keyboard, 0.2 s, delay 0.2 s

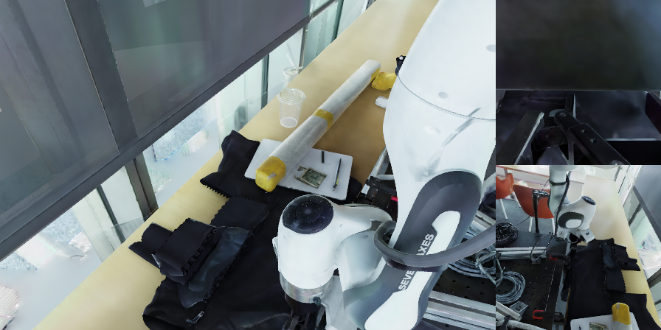R 115 714 275, 9 99 -5, -50 0 -87, 71. Camera 747, 0 69 72, 100 0 0

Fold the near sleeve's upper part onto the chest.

> d1 f6 x1
